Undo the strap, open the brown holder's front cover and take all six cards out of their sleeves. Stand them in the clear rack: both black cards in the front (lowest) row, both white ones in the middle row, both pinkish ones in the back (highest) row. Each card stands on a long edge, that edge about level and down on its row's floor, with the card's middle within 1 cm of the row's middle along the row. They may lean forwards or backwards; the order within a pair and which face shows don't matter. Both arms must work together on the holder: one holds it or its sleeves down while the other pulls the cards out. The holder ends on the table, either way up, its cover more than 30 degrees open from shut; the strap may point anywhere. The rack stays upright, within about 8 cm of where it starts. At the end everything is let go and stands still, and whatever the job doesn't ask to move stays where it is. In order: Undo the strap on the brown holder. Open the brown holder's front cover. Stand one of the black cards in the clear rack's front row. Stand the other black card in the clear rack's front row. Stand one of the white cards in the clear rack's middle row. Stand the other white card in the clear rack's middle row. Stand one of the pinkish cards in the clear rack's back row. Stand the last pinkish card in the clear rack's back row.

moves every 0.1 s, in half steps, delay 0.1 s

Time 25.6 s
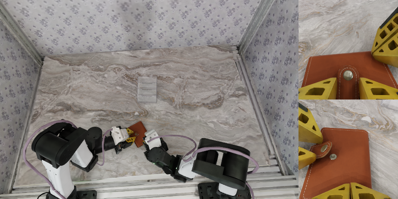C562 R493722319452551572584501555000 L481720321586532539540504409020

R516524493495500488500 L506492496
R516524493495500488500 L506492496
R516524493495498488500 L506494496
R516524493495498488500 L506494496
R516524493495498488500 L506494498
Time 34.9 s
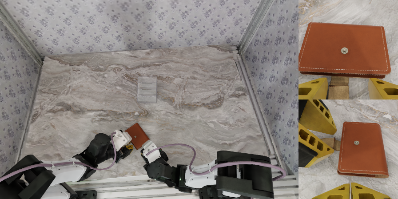C562 R490717304445552565577500564000 L475723313561562550564499423038

R506512496 L488524503502490500500
R508512498 L490518499502494500500
R510512501 L490514497
R510510501 L488512495
R506508500 L488514493
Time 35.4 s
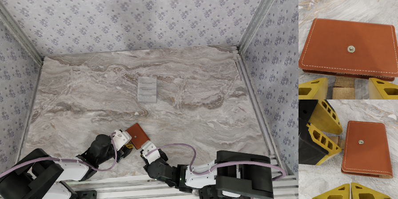C562 R490718303444553564575500566000 L475724314559561553567499426038

L486516493
L486516493
L488514493
L492508498
hold
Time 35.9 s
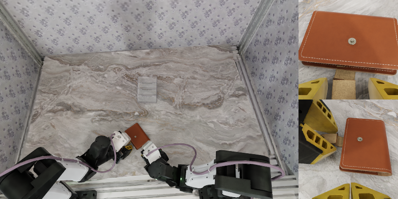C562 R490718303444553563575500566000 L473726313558562553568499426038

hold
L500500502500498500495
L498502500500498500495
L498502498500500500494
L500502498500500500494
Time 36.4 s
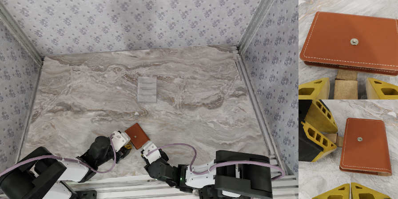C562 R490718303444553563575500566000 L473726314558561554568500427033

L500500498500500500494
L502500500500500500494
L502500500500500500494
L502500500500502500494
L502500500500502500494
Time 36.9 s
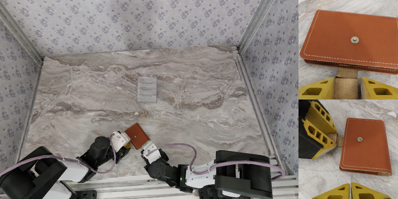C562 R490718303444553563575500566000 L473726314557561554569500427022

L502500498500502500494
L502500498500502500494
L502500498500502500495
L502500498500502500495
L502500498500502500507
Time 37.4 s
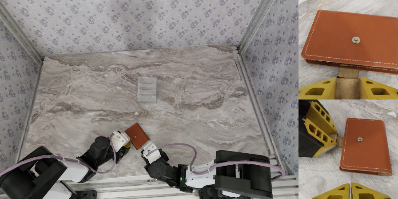C562 R490718303444553563575500566000 L473726314557561555569500427020

hold
hold
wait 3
R496514506
R489528509
R485538513
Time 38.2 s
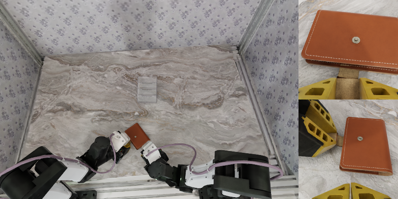C562 R491720304445554563575499566000 L473726314557561555569500427020

R477532515
R469512516503498510500
R463498516503498512500
R471498517502498508500
R475498517
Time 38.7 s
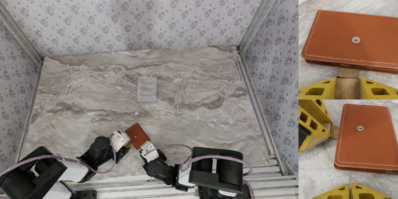C562 R489727306446554565576499565000 L473726314557561555569500427020

R479494515
R479490513
R483482509
R486474507
R493464514
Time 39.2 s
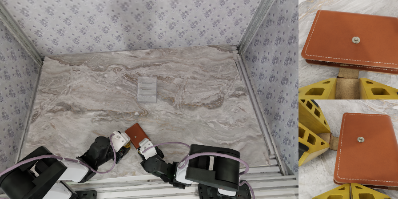C562 R487726309445553565576500565000 L473726314558561554569500427020

R495450522
R510446533
R524444541
R538452548
R549462551 L504500496
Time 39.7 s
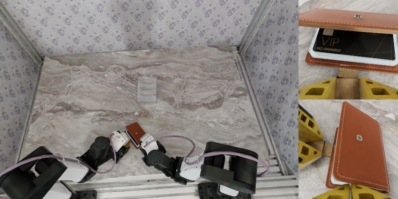C562 R489720313445555563576501565000 L472726314556561556570501428021

R554478547 L504500494
R552486543504496498500 L504500494
R532488532494510498514 L504500496
R511482521484524497513
R499484514472540495525 L494500506
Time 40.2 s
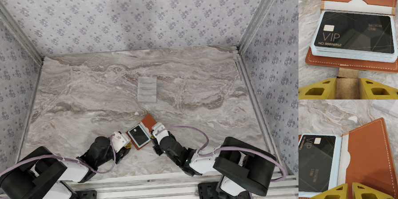C562 R501719323451557566581500559012 L474726313560561552566499425021

R499488516466556490516 L492502508500494502500
R511500511461566484524 L492502508500492502500
R528514505455572478516 L492502508500492502500
R540528500451574471524 L492502508500494502500
R548536493450574467516 L492502508500494502500
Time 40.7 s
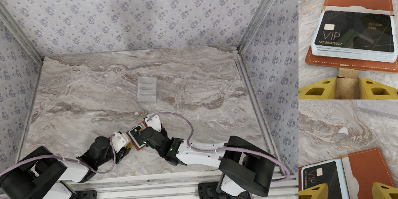C562 R495714329470569566594510531046 L474726313560561552566499425021

R547534484449572473518 L494500506500494502500
R545528480451572479510 L494500506500494502500
R541522478453570487510 L494502506
R535520476450568495505 L496500506
R529518474450566501508 L498498504
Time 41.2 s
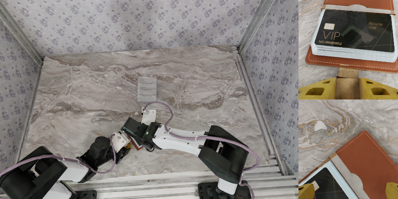C562 R493717331497587549598511486072 L473726313559561553567499426020

R525518473448566503506 L498498504
R520518467448564505509 L498498504
R516516465446564505506 L498498504
R514514463446564507508 L498498504
R512512463446564507505
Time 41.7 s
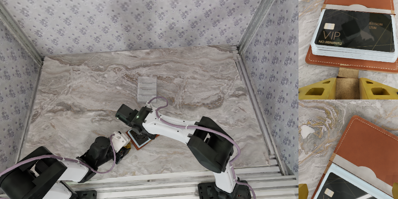C562 R490719332499596526584515448084 L473726313559561553568499427020

R512512461444564507508
R510510458444564505506
R516508459454546500500
R522506459466530494500
R526504459474516491500
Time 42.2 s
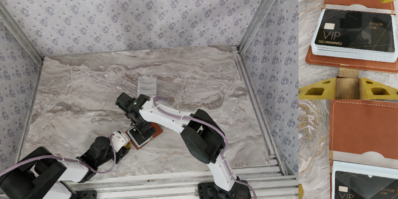C562 R488720332494600507563510423092 L473726313558561554569499427020

R526502465479508489500
R526502469483506487500
R528502471483504487500
R527502475487502487500
R525504477489502489500
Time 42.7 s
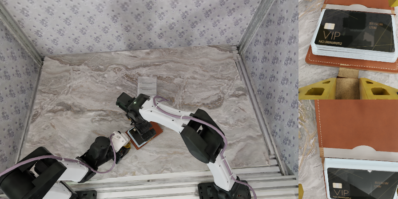C562 R489720329495600502559505420092 L473726313558561554569499427020

R521502483491500489500
R515502489494500494500
R510502495
R506500498
hold
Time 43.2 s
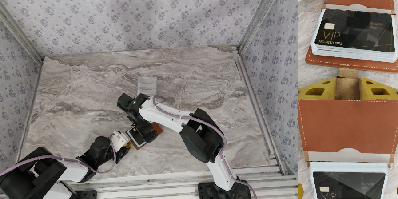C562 R491721327498600498559499419092 L473726313558561554569499427020

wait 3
R502510502500502500500
R502518504500506500500
R502522504
R500526504
R494528506
R490528507
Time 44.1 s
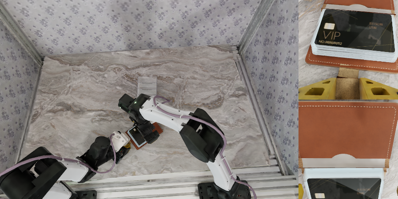C562 R493722327500600497558497418092 L473726313558561554569499427020

R487530509
R487528509
R487524509
R487518509504502504500
R487516509504502504500
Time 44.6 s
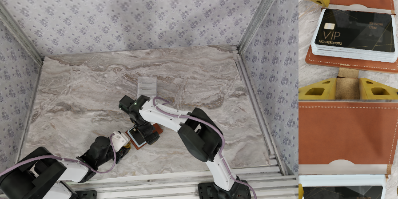C562 R493725326501600496558497418092 L473726313558561554568499427020

R487514509
R487514509
R490512507
R494508504
R496506502
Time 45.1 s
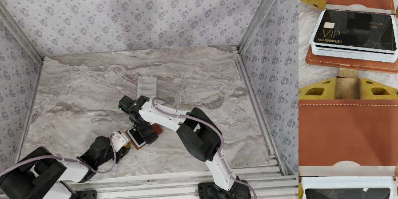C562 R492726327499600497557498418092 L473726313558561554568499427020

hold
hold
hold
R500498500500500500494
R500498500500500500494
R500498500500500500488
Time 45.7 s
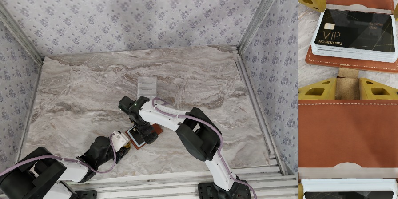C562 R492727327499600498557499418088 L473726314557561554569500427020

R498498500500500500488
R498498500500500500489
R498498500500500500494
R498498500500500500494
R498498500500500500494
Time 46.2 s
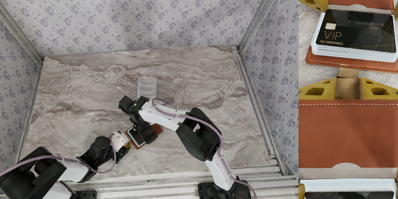C562 R492727327499600498557499418087 L473726314557561554569500427020

R498498500500500500504
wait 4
R500498502500500500514
R500498502500500500506
R500498500500500500505
hold
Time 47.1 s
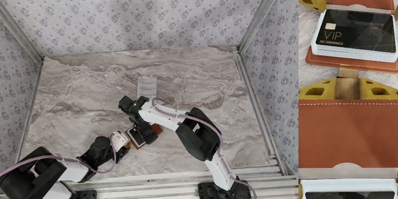C562 R492727328499600498557499418092 L473726314557561554569500427020

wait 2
R502496500
R502494500
R502494500
R502494500
R502494500
R502494500
R502494500
R502496498
R502496498
R502496498
R502496498
hold
R500498500500500500494
R500496500500500502494
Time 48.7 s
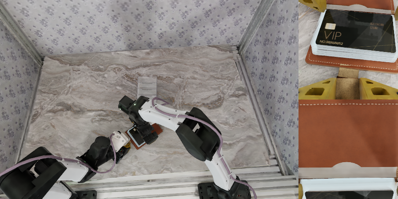C562 R492727327499600497556498417090 L473726314557561554569500427020

R500496502502500502488
R500498502502500502488
R500498502502500500489
R500498502502500502494
R500498502502500502494
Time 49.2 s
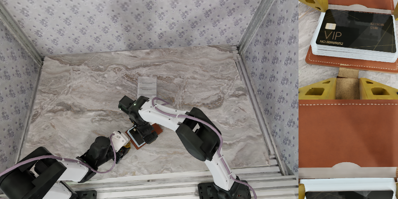C562 R492727327499600497556498417087 L473726314557561554569500427020

R500498500500500502494
R500498500500500502504
hold
hold
hold
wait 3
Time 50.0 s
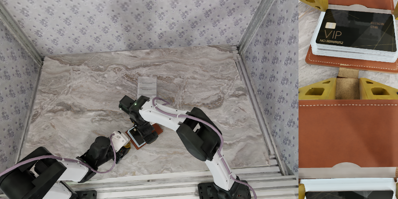C562 R492726327499600497556498417087 L473726314558561554568499427020

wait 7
R496500502502498500514
R498500502502498500506
R498500502502498500505
hold
hold
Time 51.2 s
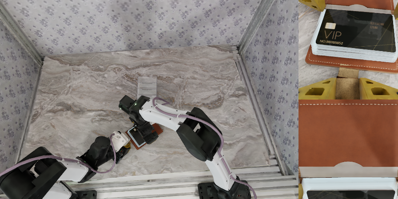C562 R492726328498600497557499418092 L473726314558561554568500427020

hold
hold
R504502502
R504502502500498498500
R504502502
R504502502
R504502502
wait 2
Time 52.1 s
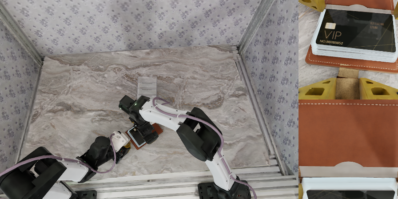C562 R492726328498600497558499418092 L473726314558561554568500427020

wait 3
R502502500500500500494
R502502500500500500494
R502502500500500500488
R500502500500500500488
R500502500500500500491
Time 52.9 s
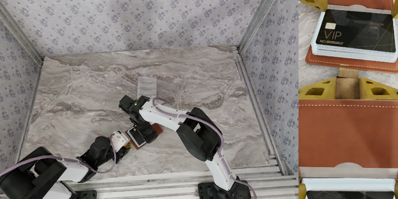C562 R492726328498600498558499419084 L473726314558561554568500427020

R500502498500500500492
R500502498500500500494
R500502498500500500494
R500502498500500500504
hold
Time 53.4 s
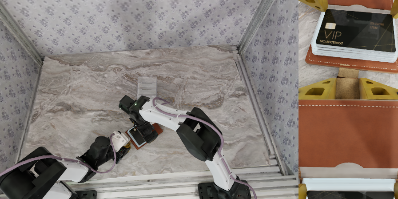C562 R492726328498600498558499419084 L473726314558561554568500427020

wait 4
R502496500498500500500
R504488502496502502500
R510486507491502510500
R516484509487502515500
R521482513483502521500
R521482515483500525500
R517486513485498521500
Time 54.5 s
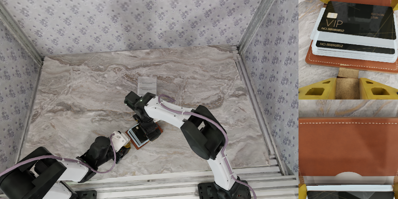C562 R495726330493600494556499417084 L473726314558561554568500427020

R513490511487496519500
R510488509493494512500
R509488511498494508500
R509488513504494498500
R513488513509496490500
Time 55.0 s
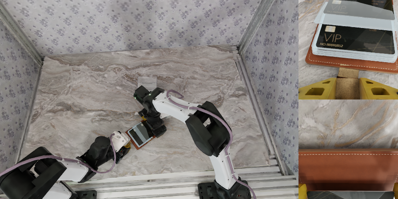C562 R500727333489599490557498418084 L473726314558561554568499427020

R517488515513498485500
R521486517517498481500
R517486513513500485500
R510486509509500488500
R504484502504500494500
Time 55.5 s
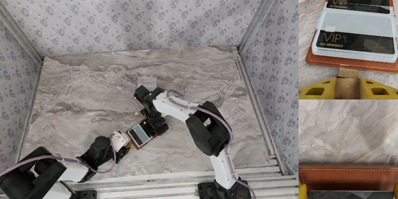C562 R504727336496600496557499418084 L473726314558561554568499427020

R500484498
R498484498
R498484496
R498486498
R498486498
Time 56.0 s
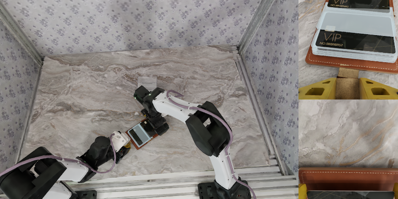C562 R504727336498600498557499418084 L473726314558561554568499427020

R496488500
R496490500
R496494502
R496498502
hold
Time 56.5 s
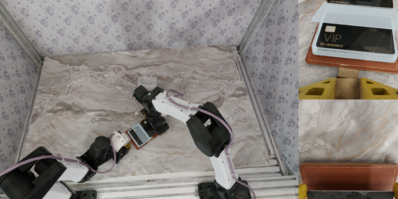C562 R504725336499600498557499418084 L473726314558561554568499427020

hold
hold
hold
R504500504504500492500
R510500509511500485500
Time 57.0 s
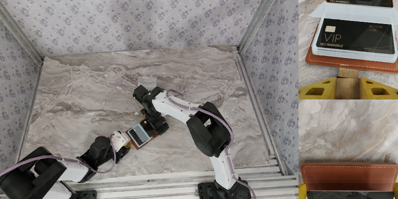C562 R504725336499600498557499418084 L473726314558561554568499427020

R517500513515500479500
R523504513515500475500
R529506516513500475500
R533508518511500477500
R535512516507500482500
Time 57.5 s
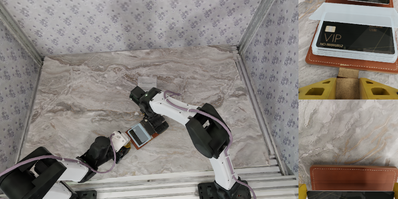C562 R505723339507599507557501418084 L473726314558561554568499427020

R537514514503500486500
R541506518494498496500
R547498520490496503500
R535480520488476507500
R515460511485456509500
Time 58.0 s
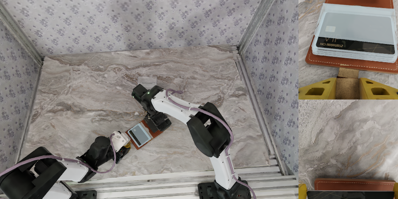C562 R511721343510599509558501419084 L473726314558561554568499427020

R490456505504444498500
R475458513525444487500
R471468517541446478500
R471474526554450473500
R476480539560452471500
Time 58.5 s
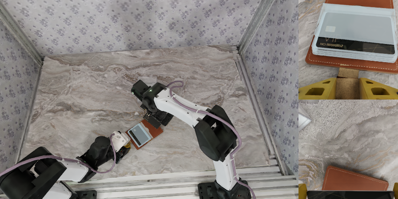C562 R507712344510597520579505438084 L473726314558561554568499427020

R479478551564456471500
R475472559567456473500
R471464563571456476500
R465458560573456476500
R461454560573456476500
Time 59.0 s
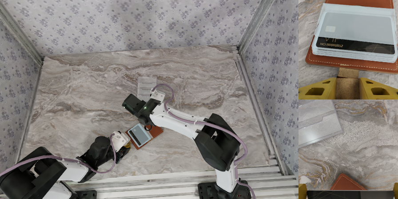C562 R503709348515583554594505466084 L473726314558561554568499427020

R459450562575458478500
R457446560577458478500
R465450550561472487500
R472452541544484496500
R478456531530494504500
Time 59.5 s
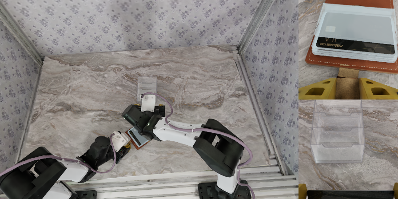C562 R497705354507559580600497493084 L473726314558561554568499427020

R489470521522498505500
R495480514516500505500
R497484512514500505500
R497486510510500505500
R495488510508500506500
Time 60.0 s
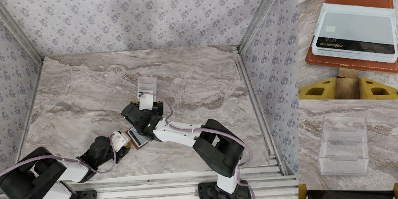C562 R496702356506552585600496496084 L473726314558561554568499427020

R494488508506502506500
R496492506504502506500
R498498504
hold
hold
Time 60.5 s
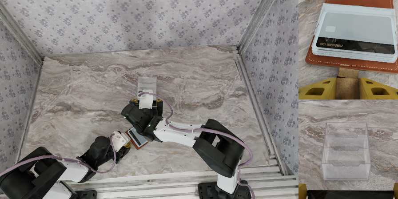C562 R495700357505550586600498495084 L473726314558561554568499427020

hold
hold
R501498528506502506500
R501492556513506513500
R498490580519506517500
R499496596521508517500
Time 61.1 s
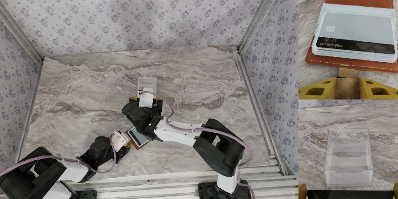C562 R495697360504546589600504494084 L473726314558561554568499427020

R493502600523506517500
R485500599523504519500
R481496591523502519500
R480496585521500519500
R479514555515496513500
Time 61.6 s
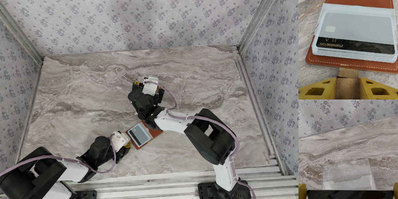C562 R498695379507532594597518486084 L473726314558561554568499427020

R479534527508494506500
R480546509502492502500
R482552501498492498500
R486558497496492496500
R490568493494492496500
